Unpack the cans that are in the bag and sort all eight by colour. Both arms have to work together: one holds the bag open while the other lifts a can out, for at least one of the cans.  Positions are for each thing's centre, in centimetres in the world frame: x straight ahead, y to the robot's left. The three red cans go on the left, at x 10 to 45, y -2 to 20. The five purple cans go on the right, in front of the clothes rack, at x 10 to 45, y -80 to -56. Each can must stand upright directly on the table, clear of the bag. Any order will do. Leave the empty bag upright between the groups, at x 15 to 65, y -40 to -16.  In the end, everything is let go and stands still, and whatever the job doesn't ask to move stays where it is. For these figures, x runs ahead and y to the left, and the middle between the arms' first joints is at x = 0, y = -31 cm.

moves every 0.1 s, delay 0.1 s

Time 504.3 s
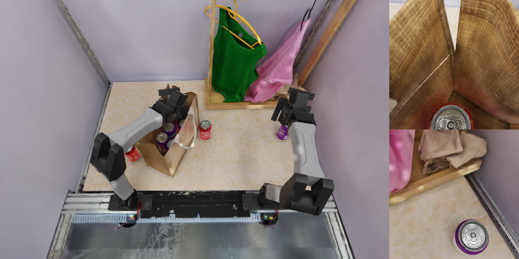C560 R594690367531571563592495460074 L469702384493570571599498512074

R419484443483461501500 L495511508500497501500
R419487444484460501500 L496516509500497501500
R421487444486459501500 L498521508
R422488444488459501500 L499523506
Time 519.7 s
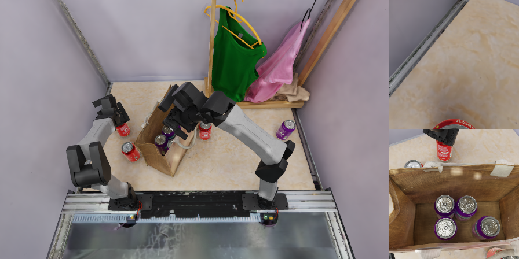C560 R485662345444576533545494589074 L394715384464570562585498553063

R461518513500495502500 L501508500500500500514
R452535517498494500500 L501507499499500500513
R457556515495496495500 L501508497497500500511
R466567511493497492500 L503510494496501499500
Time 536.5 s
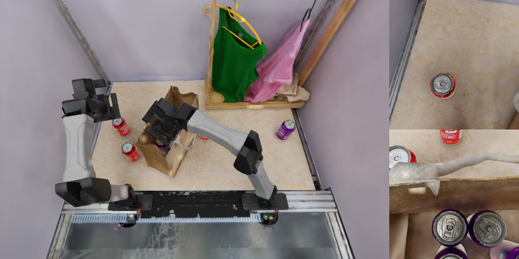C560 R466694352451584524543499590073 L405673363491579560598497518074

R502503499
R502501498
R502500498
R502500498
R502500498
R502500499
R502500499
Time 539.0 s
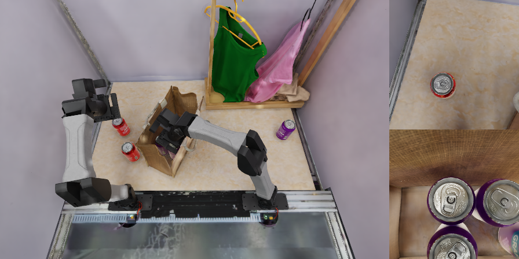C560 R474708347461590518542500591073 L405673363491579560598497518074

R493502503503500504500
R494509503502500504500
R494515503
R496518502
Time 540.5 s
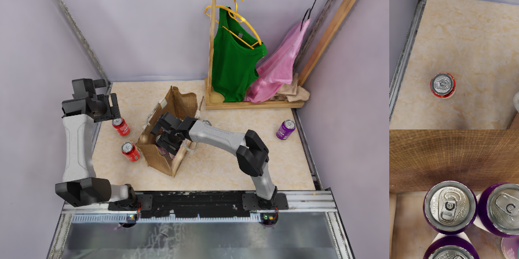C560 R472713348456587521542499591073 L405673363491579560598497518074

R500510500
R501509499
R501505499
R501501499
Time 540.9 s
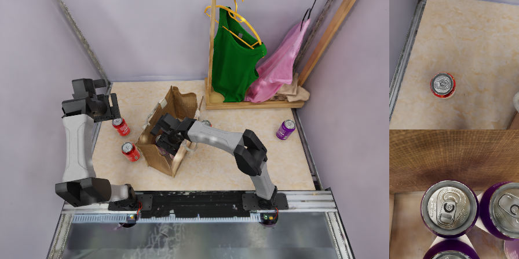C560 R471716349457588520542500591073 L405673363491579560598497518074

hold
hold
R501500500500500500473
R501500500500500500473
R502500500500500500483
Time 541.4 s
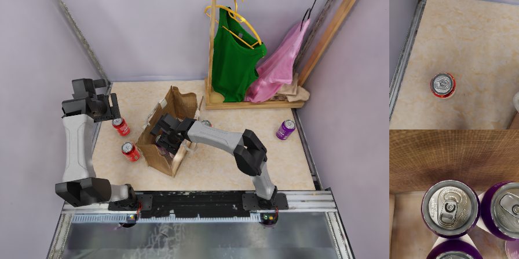C560 R471716348457588520542500591063 L405673363491579560598497518074

R501500500500500500484
R501500500500500500484
hold
R497482502502499503490
R493463504504499506490
R495454504504499506490
R496444504504499506490
R495432506505500507490
R495424507506500509490
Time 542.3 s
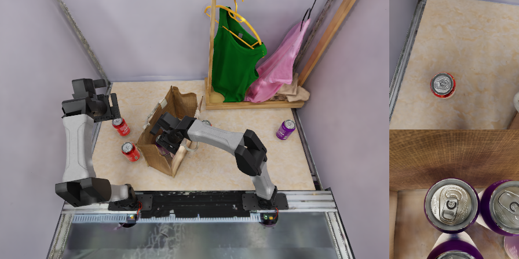C560 R472712348458589519542500591062 L405673363491579560598497518074

R496418510507500511490
R498415511507501512490
R497408515509503515490
R494402518511504519490
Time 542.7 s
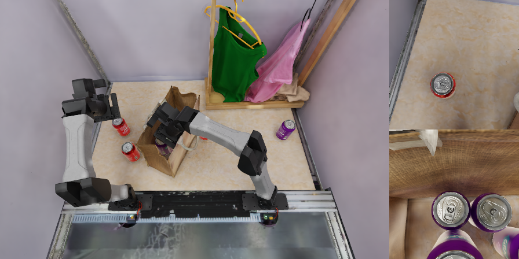C560 R471696349455587521543500590062 L405673363491579560598497518074

R495412520510506519490
R498426520508507517490
R503446516505507512490
R505460512504506509490
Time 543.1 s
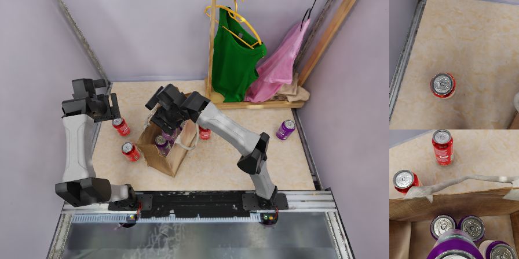C560 R470675355445577530547499588062 L405673363491579560598497518074

R503469507503504507490
R501471504504502507490
R497469504505501508490
R497468505506501509490
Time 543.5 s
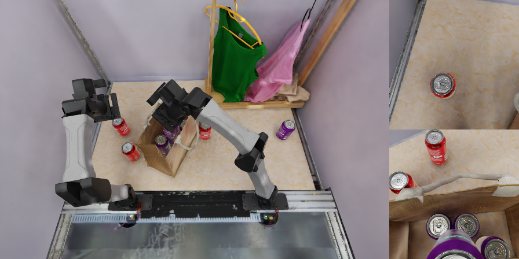C560 R472674356447579531550500586062 L405673363491579560598497518074

R496467506506501510490
R495468506507501510490
R496470505506501510490
R496475504505501508490
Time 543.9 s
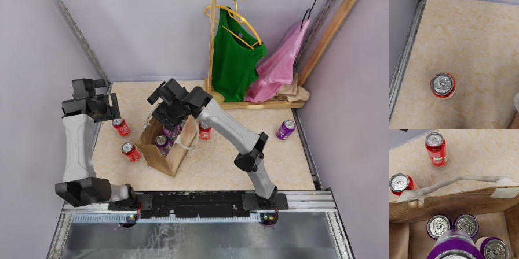C560 R472672356446578531551500586062 L405673363491579560598497518074

R497478504505500507490
R497479503505500506490
R498486502503500505490
R500490500502500503490
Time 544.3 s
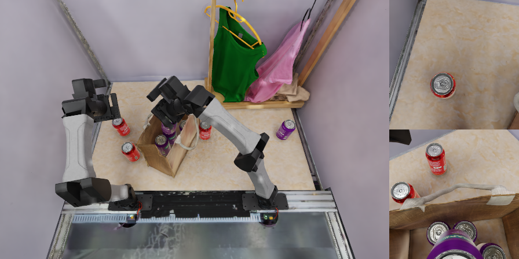C560 R471669357443575534551500586062 L405673363491579560598497518074

R501493499
R501495498
R501498499
R501502499
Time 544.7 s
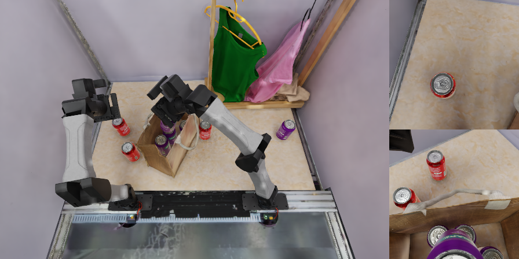C560 R471666357441572536551500586062 L405673363491579560598497518074

R500506499
R500506500
R500506500
R500505499
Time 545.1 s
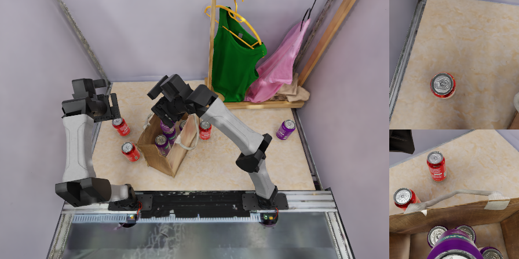C560 R471665357440572536551500586062 L405673363491579560598497518074

R500505499
R500504500
hold
hold
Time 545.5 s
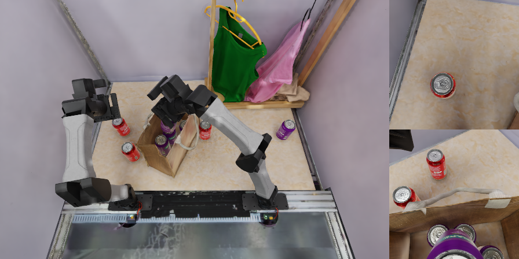C560 R471666357441573535551500586062 L405673363491579560598497518074

hold
R503491502500502502490 L509498497499498499500
R506481505501504505490 L518496494499495498500
R514461510502509511490 L535491490500493497500
R522446514503512515490 L548486485500492497500
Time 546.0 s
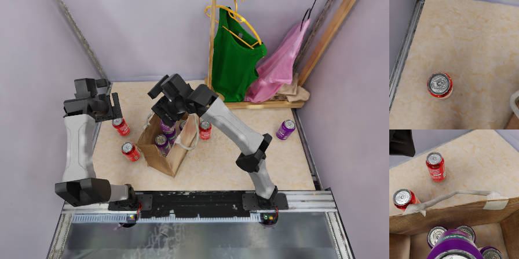C560 R471664358440571537553501585062 L408673363492579561598496519074

R538439514503515516490 L562480481502493497500
R551437512502516515490 L568476481503493497500
R565454506498517509490 L571477481504493497500
R572469502495517504490 L570480482504492497500
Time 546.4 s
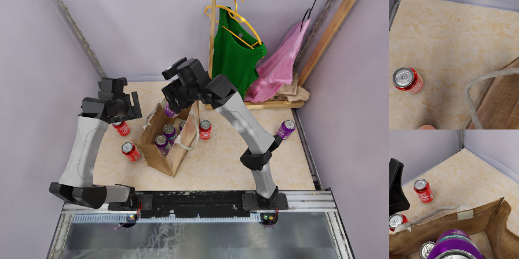C560 R481648365437560549565507575062 L432667360497577564599491514074

R580495501491518497490 L570489485504492498500
R584516502487518492490 L571497488503492500500
R583540506484518488490 L572502489504492501500
R579552509484517486490 L572501490506492500500
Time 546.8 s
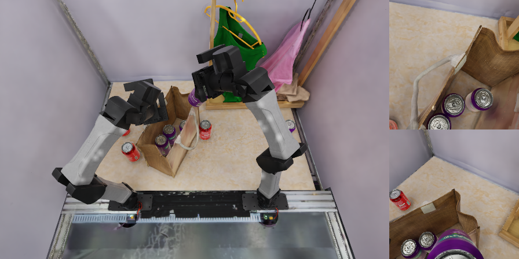C560 R508641369448560561580510559062 L460662354504572569598486510074

R572561510484515487490 L573503492508491499500
R567561512487513488490 L575505493510491498500
R563560515491513490490 L574515498512490499500
R561557518495512491490 L574525501513490500500
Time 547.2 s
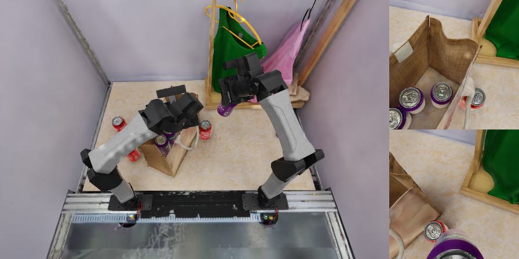C560 R534661371471578555592508538062 L488663350506567574598481509074

R558558519498511492490 L561533507512490502500
R558560519499511493490 L552534512512491503500
R552560517500510494490 L535527514510492502500
R547559514500509495490 L526518514509494501500
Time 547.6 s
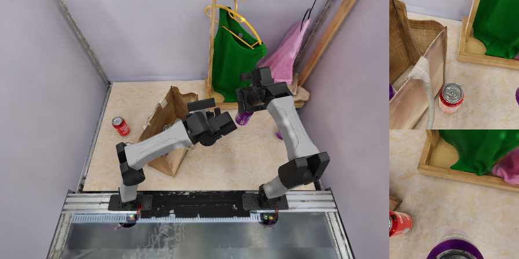C560 R554682373486585551598504521062 L507675350498561579598486512074

R535553512501507496490 L516507510507496499500
R527548510501505497490 L512500507506498498500
R516540507502502498490 L510498505505499497500
R509536505501500498490 L510499504504499498500
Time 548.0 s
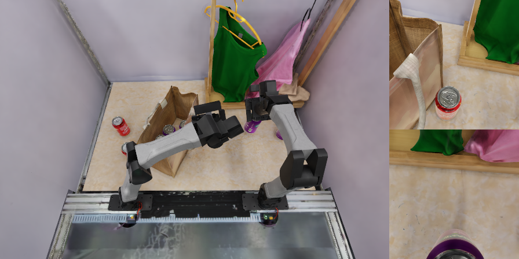C560 R566700374494587549599501510062 L510679352495557582598487515074

R504530502 L509501502503499498500
R501526501 L508501502
R502525498499498498490 L508502501
R502524494496498498490 L506502502
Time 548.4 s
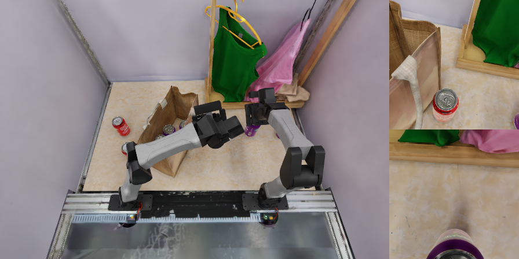C560 R567710375495587549600501509062 L511678352495556583598485516074

R502517494496498498490 L504502501
R502513495497498498490 L502501501
R502511496497498498490
R502511495496498498490
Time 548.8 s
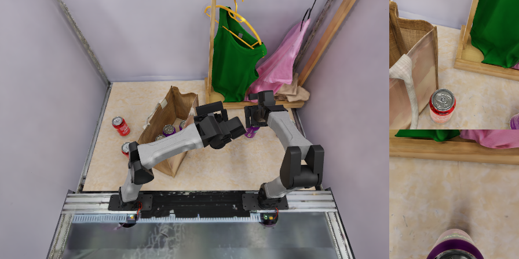C560 R567712374495587550600501510062 L513679353495555583598485516074

R502510495496498498490
R501510494496498498490
R501510494496499499490
R501509495496499499490
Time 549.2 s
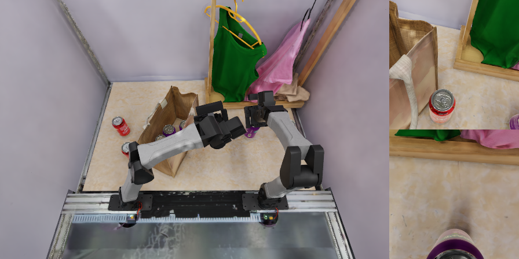C560 R567713374495587549599500511062 L513678353495555583598484516074

R501506497497500499490
R500505498
R500505498
R500504498
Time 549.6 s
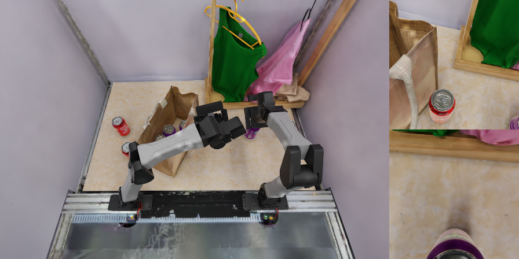C560 R568714374495587548599499511062 L513678353495555583598484516074

R500502498
R499501498
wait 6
R500504498 L506500511504500501500
R500508499 L513500523509500501500
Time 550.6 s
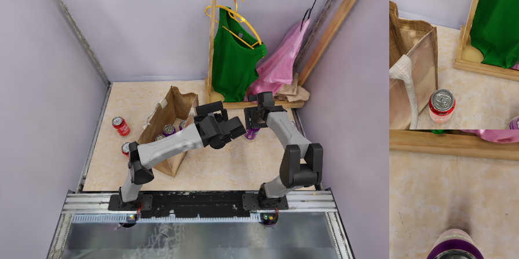C560 R568715373496588547599499511062 L513678353495555584598484516074

R500508499500500500514 L515509536512497503500
R500506501500500501512 L514518545514495505500
R500501504502500501511 L501529545511492507500
R499502502 L490536543508490509500
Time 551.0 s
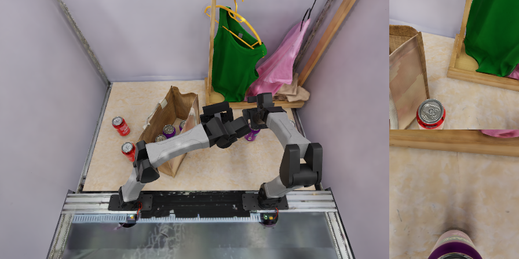C560 R568716373496588547599499511075 L519683360493547588598485516074

R499495495499499500500 L479540534505489510500
R499488489497499500500 L476542526503490510500
R500476485496499500500 L475540519501491509500
R500464483495500501500 L476536515500491507500
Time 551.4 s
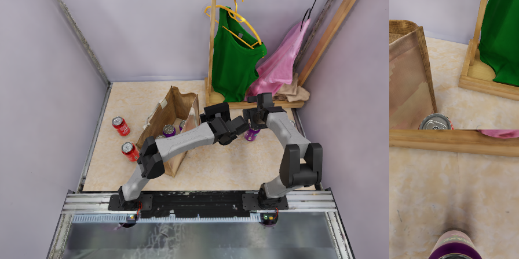C560 R568716372496589545599499511074 L514694370481542589597493524074

R503446481498501501500 L481532514501492504500
R505437476500503500500 L483531513501494503500
R514429464503507500500 L486530511501496502500
R522425455505511500500 L489528511501497501500
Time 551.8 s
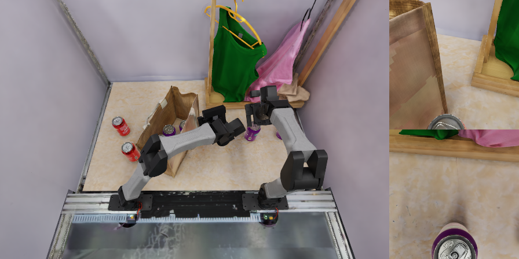C560 R569701370496588547599499510074 L510703372474541587595498530074

R528431452506514500500 L492523511
R528438454507515500500 L493520510
R521456462505512501500 L493519510
R515470470503509501500 L491520509
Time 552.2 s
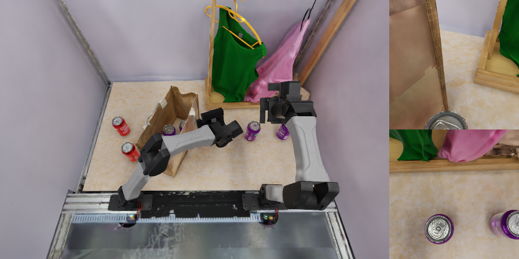C560 R577679360503581558600498497074 L509709374473541587595497531074

R507485479500505501500 L491522508499499502500
R502492485498503501500 L490524508498499503500
R500495489 L491520506498499502500
R500494490 L492516504497500503500
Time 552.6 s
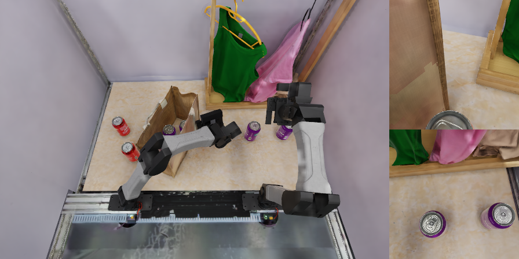C560 R580675356506580560600499492074 L508712375472539588595497532074

R500494492 L493513502497500503500
R500494492 L493511502497500503500
R500495494 L493511502497500503500
R500497495 L493511502497500503500
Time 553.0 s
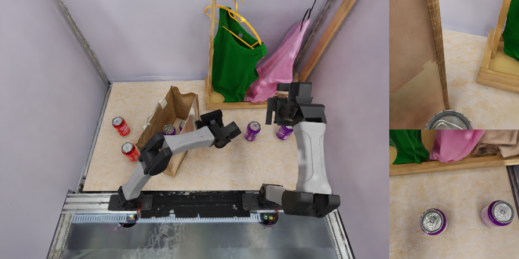C560 R580674355506581559600499491074 L508713376472539588595497532074

R500498496 L493511501497500502500
R500498498 L494509500498500502500
L497506500
L499503500
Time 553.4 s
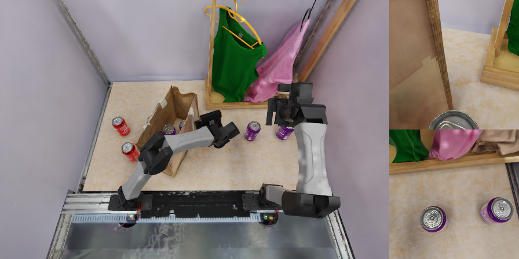C560 R579673354506581558600499490074 L506715376471540587595500532074

hold
hold
hold
hold
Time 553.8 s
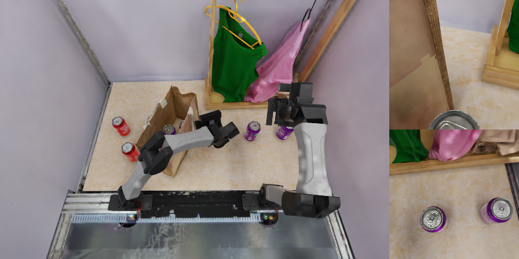C560 R579673354506581558600499490074 L506716376471540587595500532074

hold
L500500499500500500473
L500500499500500500473
L500499499500500500484
L500500499500500500485
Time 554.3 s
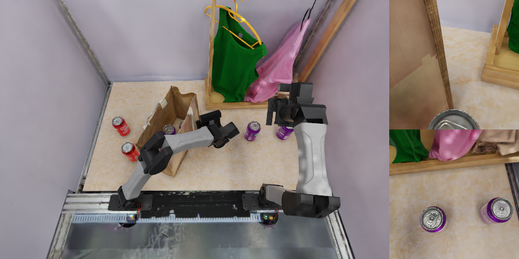C560 R579673354506581558600499490074 L506716376471540587595500532063

L500499499500500500485
hold
L499479502503499499490
L499458505507498498490
L504448507508499497490
L509437508509501496490
L515432509509504494490
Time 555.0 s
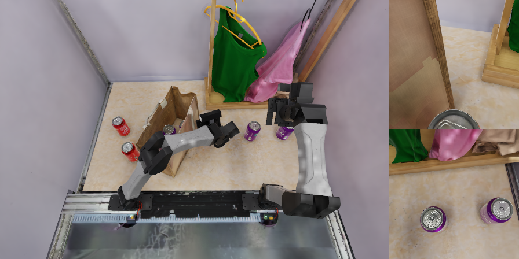C560 R579673354506581558600499490074 L506714376471541587595500532063

L518432507507507495490
L516440503505507496490
L517443502504507495490
L512448502505505495490
